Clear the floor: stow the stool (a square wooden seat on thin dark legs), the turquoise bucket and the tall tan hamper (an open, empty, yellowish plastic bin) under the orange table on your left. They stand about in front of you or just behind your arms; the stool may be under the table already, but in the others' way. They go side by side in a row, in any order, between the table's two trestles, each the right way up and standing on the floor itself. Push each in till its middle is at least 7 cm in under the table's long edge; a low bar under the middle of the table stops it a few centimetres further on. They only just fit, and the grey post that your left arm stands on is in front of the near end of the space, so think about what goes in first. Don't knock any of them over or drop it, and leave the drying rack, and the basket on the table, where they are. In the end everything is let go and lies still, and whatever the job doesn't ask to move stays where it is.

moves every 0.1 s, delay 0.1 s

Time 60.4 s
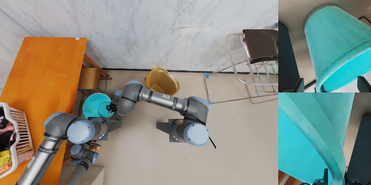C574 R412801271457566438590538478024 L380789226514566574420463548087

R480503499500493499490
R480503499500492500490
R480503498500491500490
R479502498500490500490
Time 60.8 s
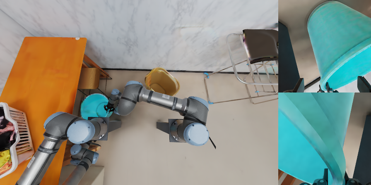C574 R407801271461566435591538484024 L380789226514566574420463548087

R478502497500490499490
R478502497500489499490
R481502497500491499490
R481503494500490499490
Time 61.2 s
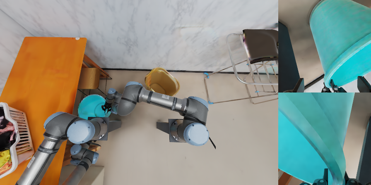C574 R401801271467566432592538491024 L380789226514566574420463548087

R482503492500490499490
R482503490500489500490
R482503489499489500490
R483502489499489500490
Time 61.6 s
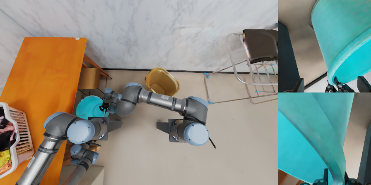C574 R396801270472566430592538499024 L380789226514566574420463548087

R487502490499491499490
R489502489500492499490
R491503488500494499490
R493504488500495499490
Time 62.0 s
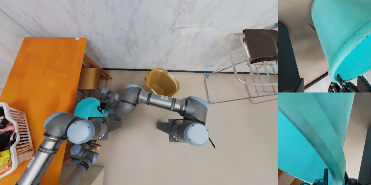C574 R392801268478566428592538506024 L380789226514566574420463548087

R494504488500496499490
R495504488500496499490
R496504489500497499490
R496504490500497500490
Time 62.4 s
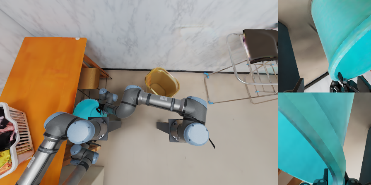C574 R390801265480566427592538509024 L380789226514566574420463548087

R497504490
R497504491500497500490
R498504492
R498504492
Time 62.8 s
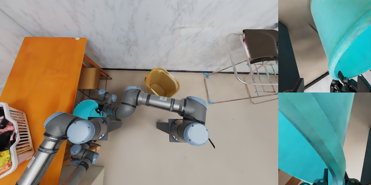C574 R389801263481566427592538511024 L380789226514566574420463548087

R499504493
R499504494500498499490
R499504494
R500504494
